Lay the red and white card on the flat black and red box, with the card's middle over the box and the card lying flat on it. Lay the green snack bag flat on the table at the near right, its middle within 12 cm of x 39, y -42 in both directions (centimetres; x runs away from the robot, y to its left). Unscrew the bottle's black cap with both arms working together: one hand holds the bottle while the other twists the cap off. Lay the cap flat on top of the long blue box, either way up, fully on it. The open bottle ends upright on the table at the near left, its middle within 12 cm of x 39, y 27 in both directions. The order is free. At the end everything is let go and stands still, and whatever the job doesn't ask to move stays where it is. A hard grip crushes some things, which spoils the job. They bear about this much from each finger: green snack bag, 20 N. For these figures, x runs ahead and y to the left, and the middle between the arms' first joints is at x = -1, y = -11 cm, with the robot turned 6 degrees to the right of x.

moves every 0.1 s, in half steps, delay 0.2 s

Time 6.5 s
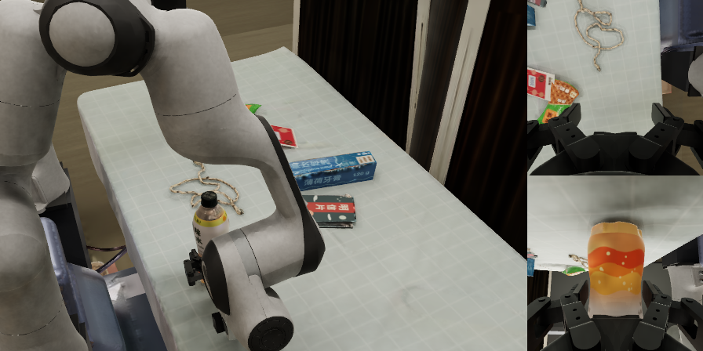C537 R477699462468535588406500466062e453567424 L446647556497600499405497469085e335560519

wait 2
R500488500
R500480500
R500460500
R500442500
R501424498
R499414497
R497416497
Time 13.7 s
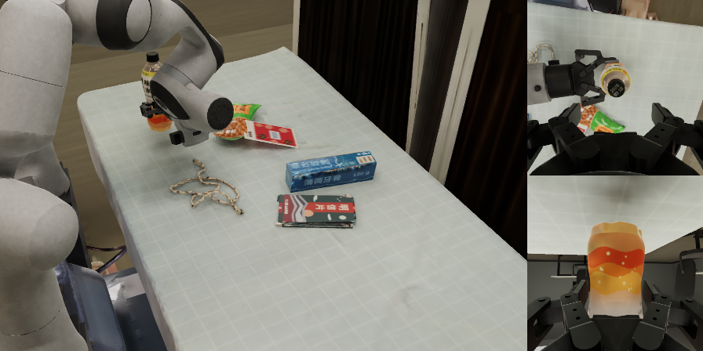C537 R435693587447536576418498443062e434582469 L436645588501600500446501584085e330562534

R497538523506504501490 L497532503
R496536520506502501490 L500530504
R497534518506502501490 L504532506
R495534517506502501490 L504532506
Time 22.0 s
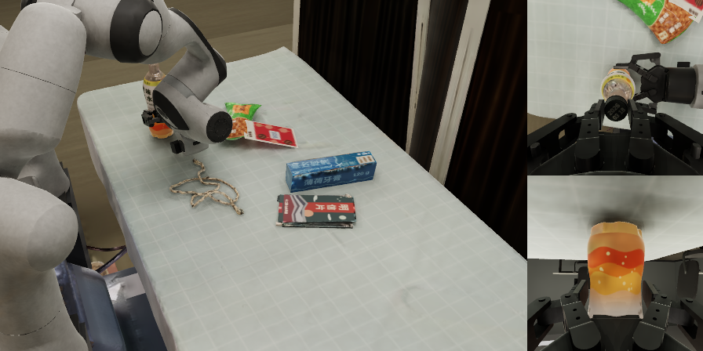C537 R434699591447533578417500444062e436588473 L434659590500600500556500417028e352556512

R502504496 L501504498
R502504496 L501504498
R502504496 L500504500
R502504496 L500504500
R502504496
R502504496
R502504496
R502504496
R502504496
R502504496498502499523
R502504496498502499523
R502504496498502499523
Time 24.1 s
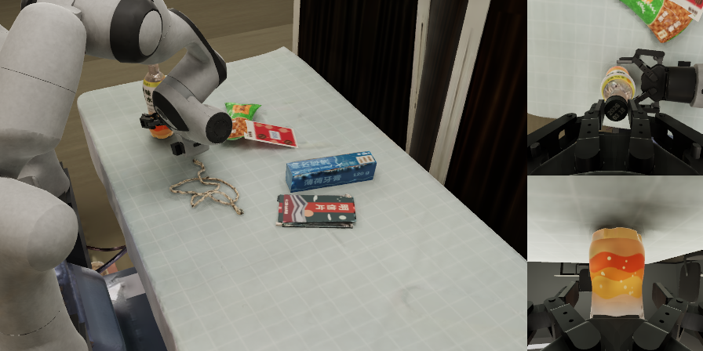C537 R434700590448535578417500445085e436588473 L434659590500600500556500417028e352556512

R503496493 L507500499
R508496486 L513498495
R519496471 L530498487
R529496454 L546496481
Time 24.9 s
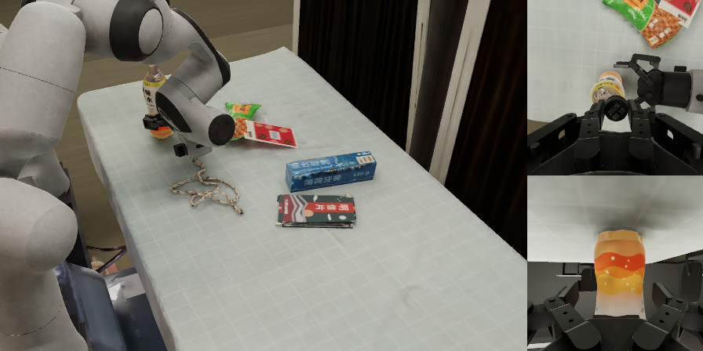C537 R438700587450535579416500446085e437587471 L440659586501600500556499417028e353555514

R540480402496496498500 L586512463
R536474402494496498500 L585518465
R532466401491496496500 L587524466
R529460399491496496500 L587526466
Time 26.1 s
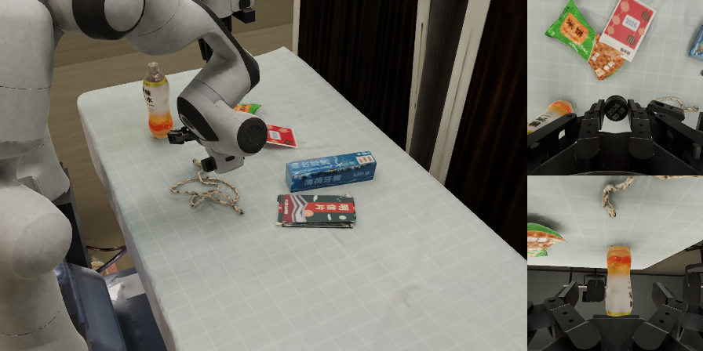C537 R459689552455545577414502449085e437568451 L476667568501600499556499417028e376552528

R533464399482504497500 L589526471
R533464399480504496500 L589526471
R535466400480504496500 L589526471
R535466400481506494500 L591526472
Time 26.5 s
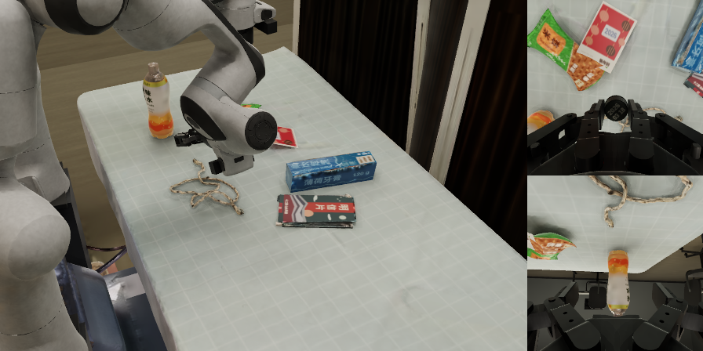C537 R466683538458551575413501451085e433562441 L490671561501600499556498417028e387554534

R537466400483506495500 L591526472
R535466400483506495500 L593526471
R534466401483506495500 L593526471
R536466402483506495500 L593524471
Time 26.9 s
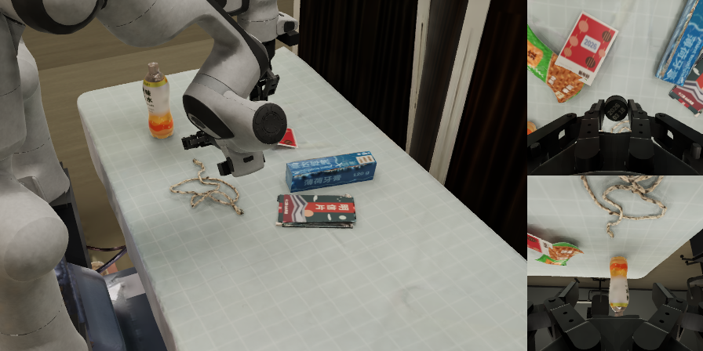C537 R472678528461556573412501452085e430558433 L500675556500600499556499417028e396557538

R535468404483506495500 L593524471
R534468406483506495500 L593524471
R528472416483506495500 L593522471
R523476427484506497500 L591522472
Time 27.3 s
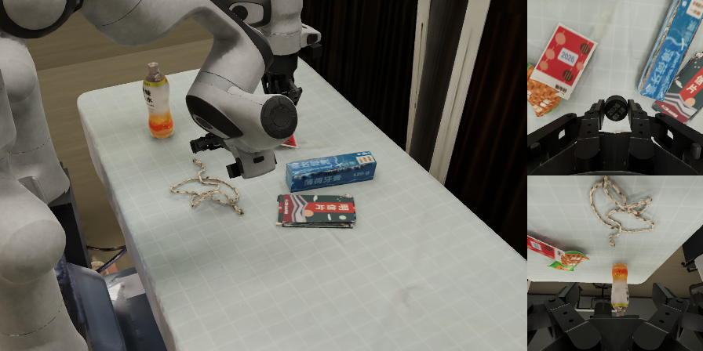C537 R479673514465562570411502454085e425555425 L514680549501600499556498417028e408562541

R512486448487504499500 L590520474
R503496464489502500500 L588520477
R498502475491502500500 L582522481505500504490
R495506481493500501500 L579526484505500504490
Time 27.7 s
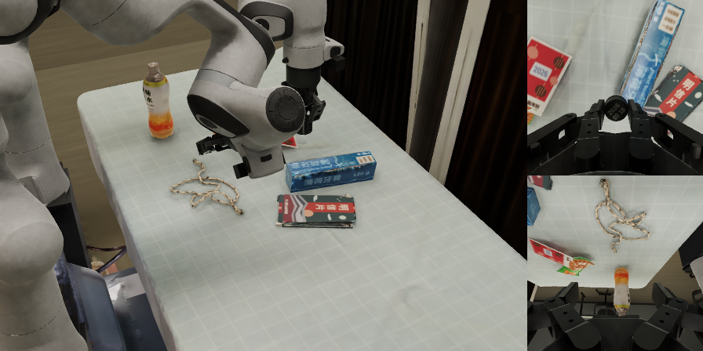C537 R482669507468565569410502456085e422553420 L526684543502600498556497417028e418569543

R497506481493500501500 L568536488505500504490
R499506482493500501500 L560540493505502504490
R500504485493502501500 L541530500505502504490
R502500490 L532528507505500504490
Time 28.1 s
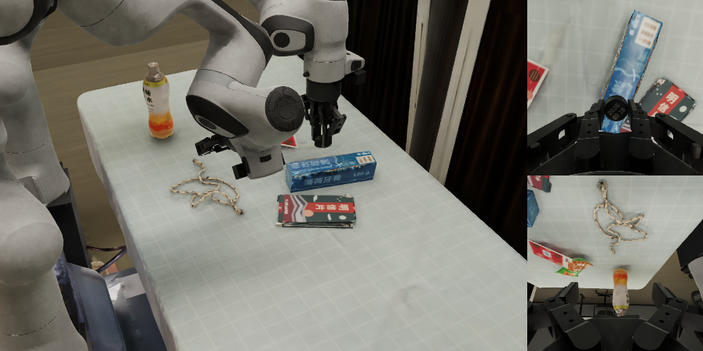C537 R482670506467566568410501456085e422553419 L536691538502600498556497417028e427576543

R501500494 L524522510505500504490
L520520513506500502490
L516510513506500502490
L514506513506502502490
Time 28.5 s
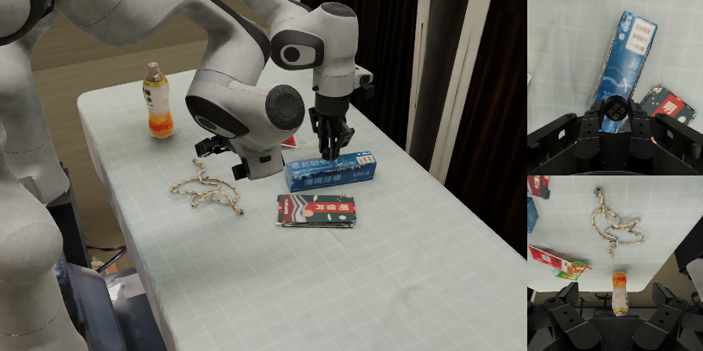C537 R482670505467567567410499456085e421553418 L539697537501600497556497417028e432582543

L514504513506502501490
L514504513506502501490
L512504512506500501490
L512500512
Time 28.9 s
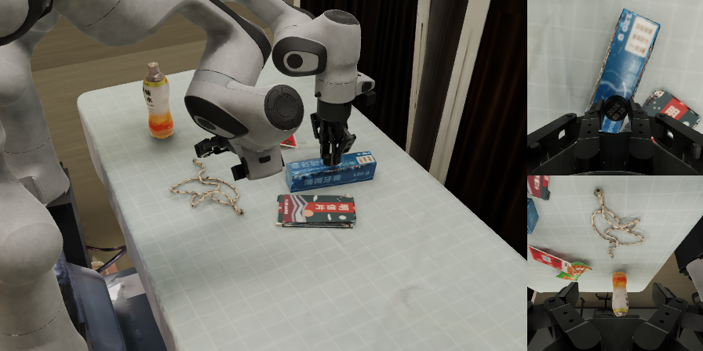C537 R482670504467567567410500457085e421553418 L540700537500600497556498417028e433584543

L512500512
L512500512
L511500514
L511496514
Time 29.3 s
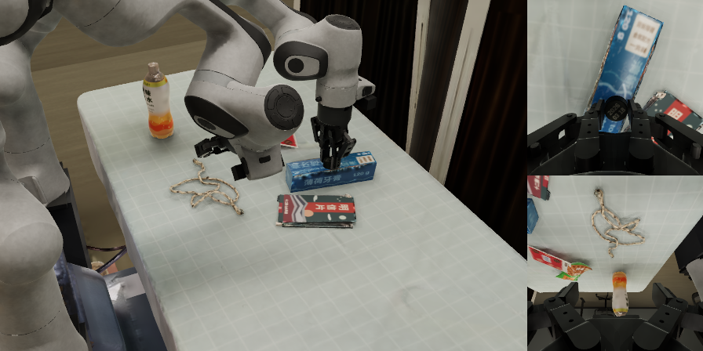C537 R482670504467567567410500457085e421553418 L540702536499600497556499417028e434585543

L511496514
L511496514
L511496514
L511496514
L512496512
L509496510
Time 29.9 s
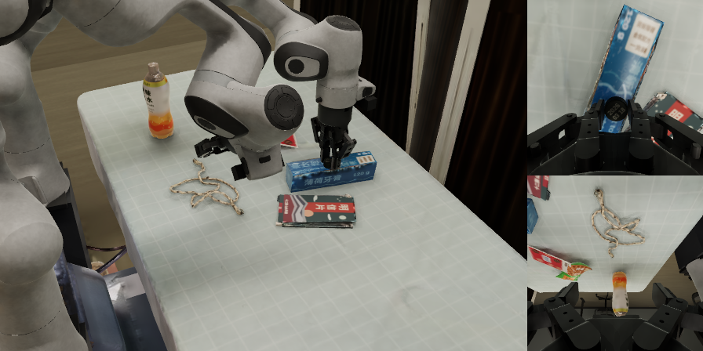C537 R482670504467567567410500457085e421553418 L540702537499600499556499417028e435586543

L504498506
hold
hold
L498496499
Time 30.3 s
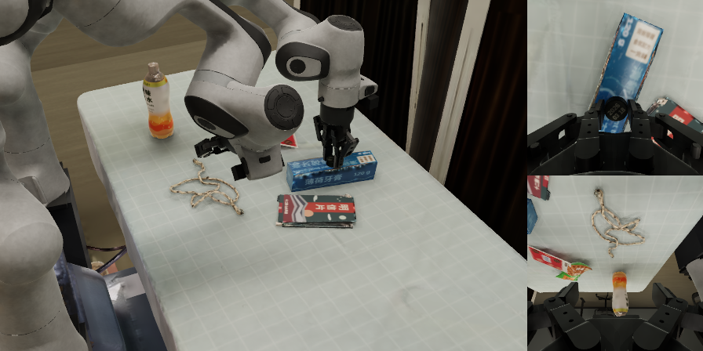C537 R482670504467567567410500457085e421553418 L542702538500600500556500417028e435586543

L498496499
L496496498
L496498498
L496498498
L496498498
L496498498
L496498498
L496498498
L496498498
L496498498
L496498498
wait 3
L497498501
L498498506
L498498506
L498498506
L498502506
L498506506
L498506506500500500522
L498506506500502500522
L498506506500500500522
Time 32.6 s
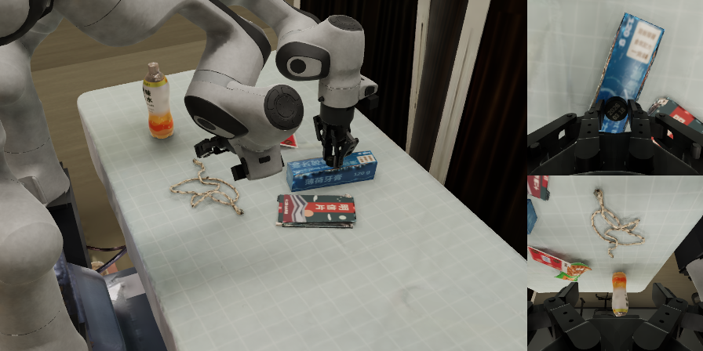C537 R482670504467567567410499456085e421553418 L542702538500600500556500417028e435586543

L498504504500502500515
L498504504500502500507
L500504504
L500504504
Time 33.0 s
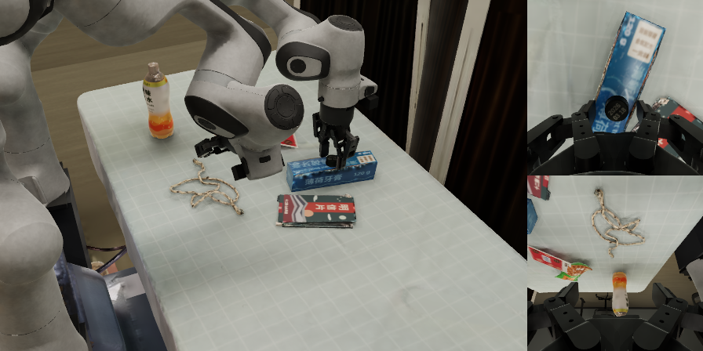C537 R482670504467567567410500456085e421553418 L541703538499600500556501417050e435586543

L501504503
L499504502
L500504500
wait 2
R503496493 L502494501
R504494486498500499500 L502486501
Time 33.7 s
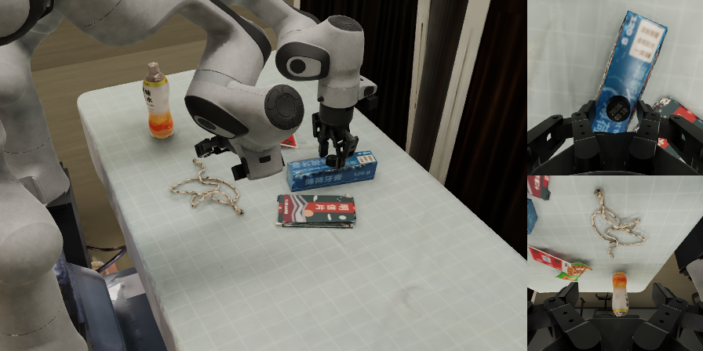C537 R482670504467567567410500456085e421553418 L541703539499600500556501417050e435586544

R510490467494502498500 L502468501503502499500
R514486447489502495500 L502450501505504498500
R518476423485504494500 L496430505513512499500
R521466407485506494500 L487420505519516502500
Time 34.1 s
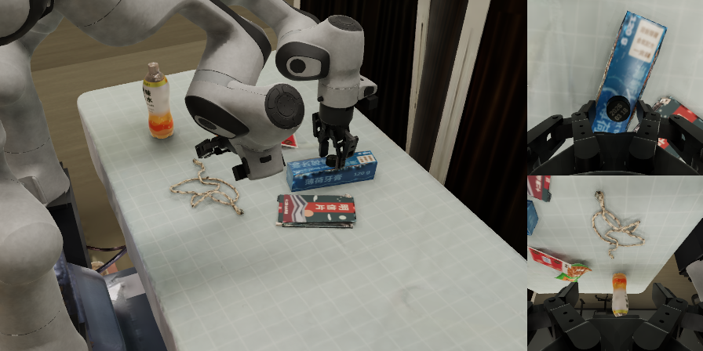C537 R483670503468568565410500456085e421553418 L541702539499600500555501417050e435586543

R519458397483508493500 L470426509529522504478
R512458392483510493500 L453438512537526505478
R504460391483508493500 L430460520543526508481
R499462391483508493500 L413474525546524509489
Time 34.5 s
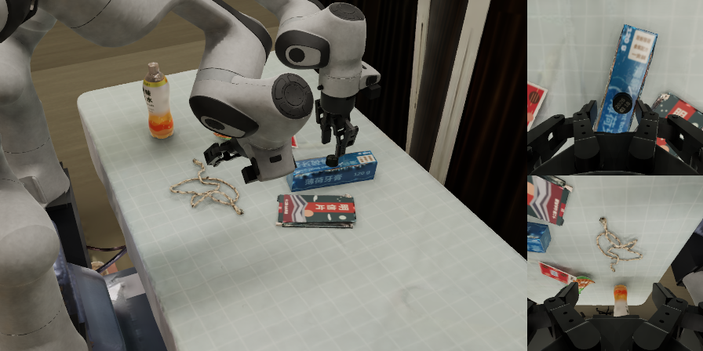C537 R489667491473576559409500458085e417552413 L540693541500599512546511412039e432581540

R499464393483508495500 L401482531546522509500
R499464393485508495500 L395484535546520509500
R496466394484506497500 L395482535547520507500
R494466393484506497500 L396480533546518505500
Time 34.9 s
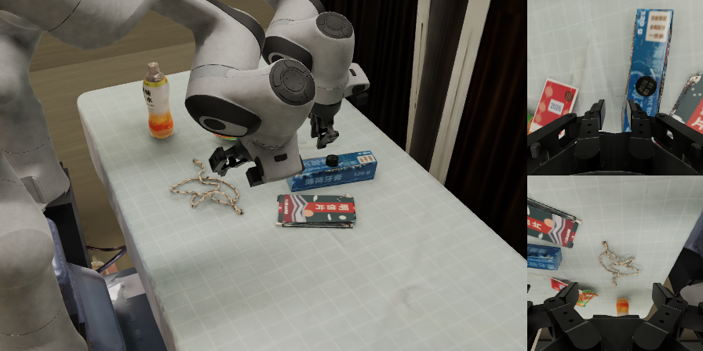C537 R493663477479583552408501462085e410552407 L530692545498594535530534411028e427575535

R493466395484506497500 L402482529544522504500
R493466395484506497500 L406482527542524503500
R492468394484506497500 L413486525539528501500
R492468394483506499500 L418488523534530502500
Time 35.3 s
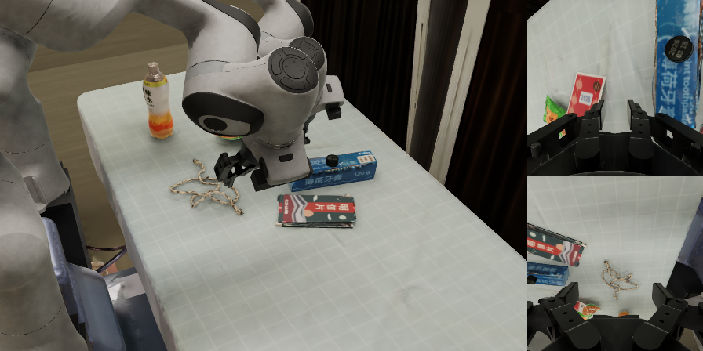C537 R497659463484588545407502464085e404552404 L518692551501583555515555418028e422570531

R492470394483508499500 L423490521532534501500
R493472395483508499500 L428492521530536500500
R495474395483506499500 L431494518529538499500
R495474395483506499500 L435496515527538499500
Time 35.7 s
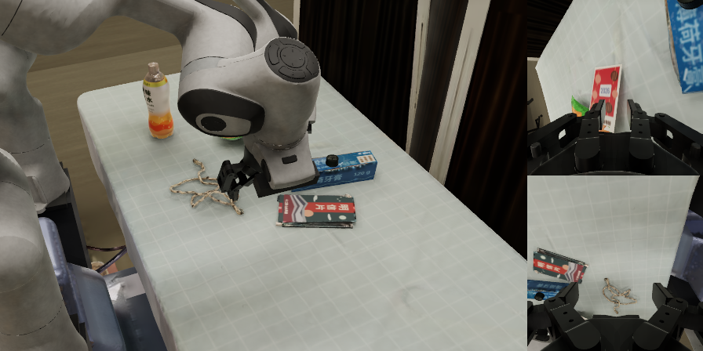C537 R500656449489592537406502467085e399553402 L508693555510571569497570429028e417567529

R495476395483506499500 L435498513524538500500
R495478395482506501500 L436500512522538499500
R495478395482506501500 L436500512522540499500
R498480394482506501500 L435498513522540499500
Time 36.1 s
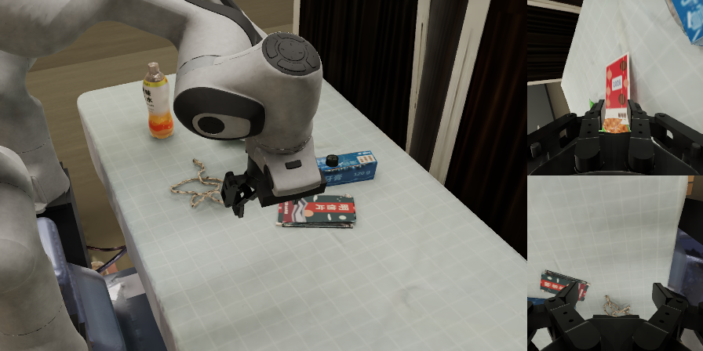C537 R503654434493596528405502469085e396553401 L499694559524560577480580444028e413564528

R498480394482506501500 L440502513522538499500
R496480394482506501500 L446504514522536499500
R496480394482506501500 L461512514523532497500
R495480395482506501500 L474520515521530496500
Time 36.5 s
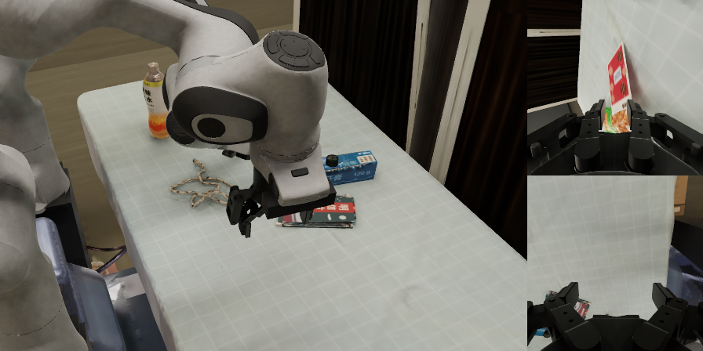C537 R506652420496598520404502471085e394553402 L491697561539552576466585460028e410563528

R495482395482506501500 L490530513519528495500
R495484402482506501500 L502540512516524494500
R490488422488504503500 L506538507511516494500
R490490432489504504500 L508534506508510492500
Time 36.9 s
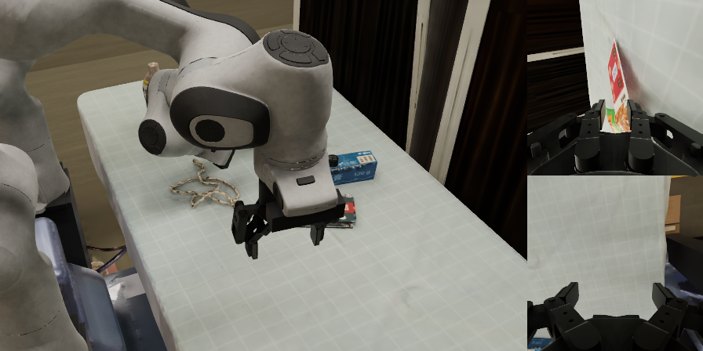C537 R509649406500599511404502473085e394553402 L488700564551544574459588476028e412564528

R490492439489502504500 L510528502505508493500
R491494441489502504500 L514520502504506491500
R491496446491502505500 L516516503504504491500
R488500458493502506500 L514512504503502493500
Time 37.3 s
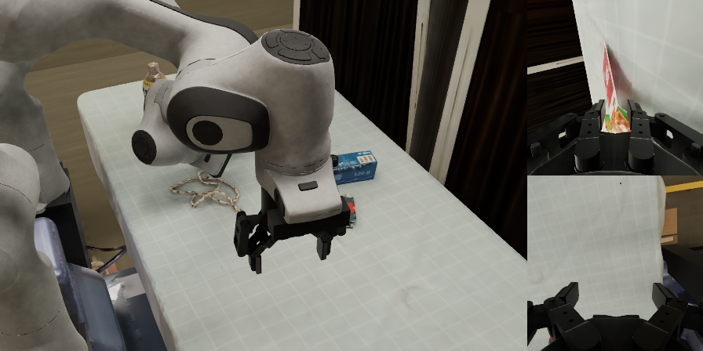C537 R510647399501600506403503475085e394553403 L488705564555542572457588481028e416566527

R488502462495502507500 L513508501501502492500
R487502464495502507500 L513504501500500491500
R488500462494502504500 L513502501500500491500
R489500460494502504500 L510500502500498491500
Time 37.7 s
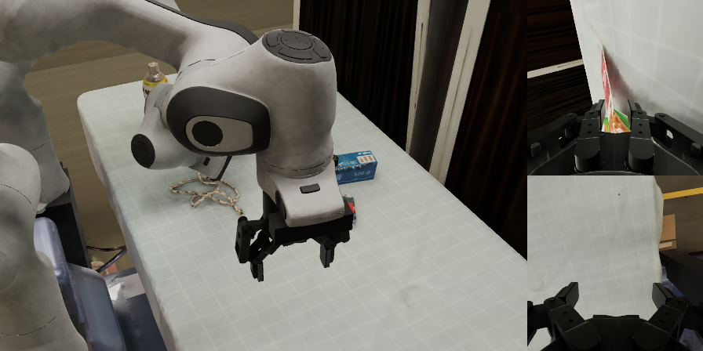C537 R511647396502600504403502475085e394553403 L488706564556541571457588483028e418568527

R489500460494502504500 L510500502500498491500
R490500463496502505500 L508502501501498494500
R489502469 L504504500
R489502476 L503504499
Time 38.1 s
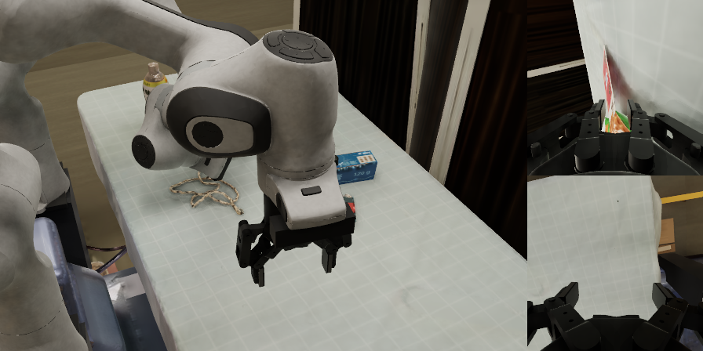C537 R511646393502600501403502476085e394553403 L489706565557540572459590483028e419568527

R487504479
R485504478
R485504480
R485504480
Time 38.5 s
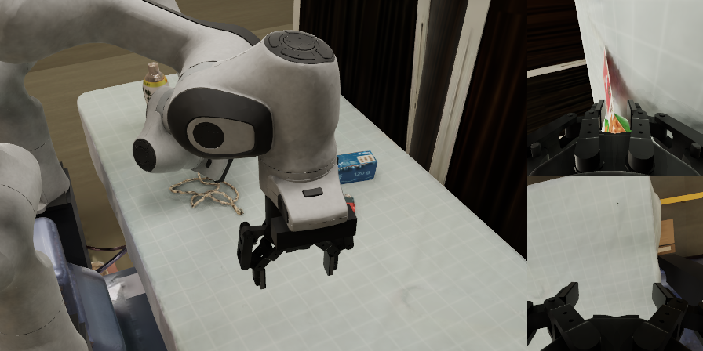C537 R512646392502600501403502476085e395553403 L490707564558539572460590483028e420569526

R486502483
R488502488
R492500494
R496498500
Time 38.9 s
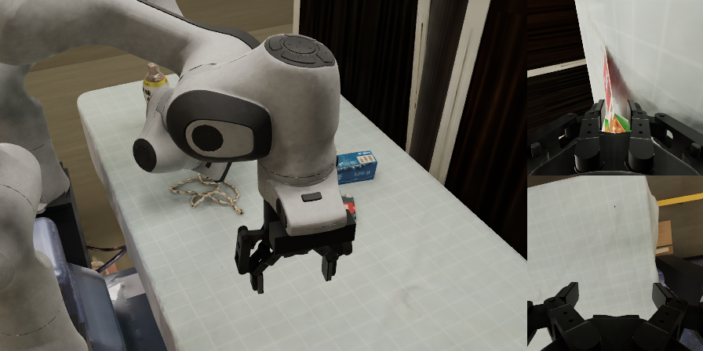C537 R510647389500600500403500477085e395553403 L490707565558539572460590483028e420569526

hold
hold
hold
hold
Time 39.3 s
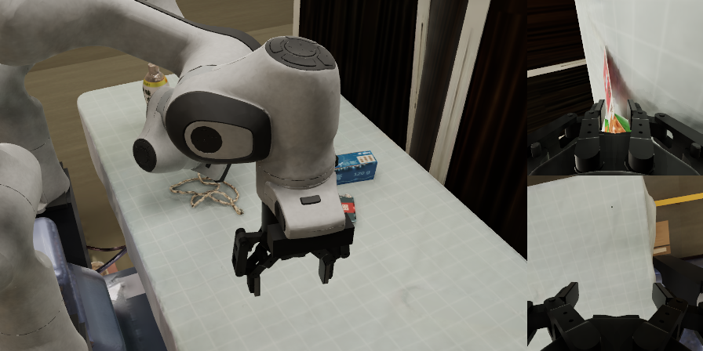C537 R510647389499600500403500477085e395553403 L490707565558539572460590483028e420569526

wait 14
L499500502
L503502503
L508504508
L510506511
L517510516
L525512522
L532514527500502500500
L535520530
L535524530
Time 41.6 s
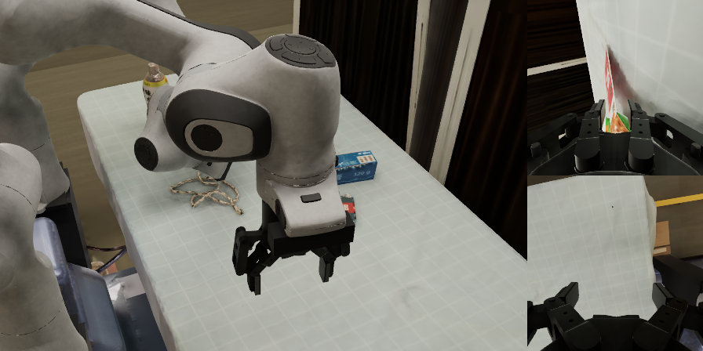C537 R510647389500600500403500476085e395553403 L491706567557538573461590483028e420569527

L536530529497504503500
L533532525497506503500
L532532521497506503500
L526530516497506503500
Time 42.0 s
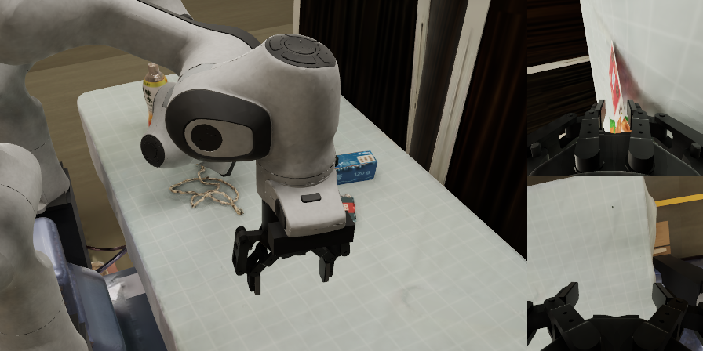C537 R510647389500600500403500476085e394553403 L493706570557537573462591483028e421570528

L522528510497504503500
L518528503497504503500
L516526503497504503500
L516518503497504503472
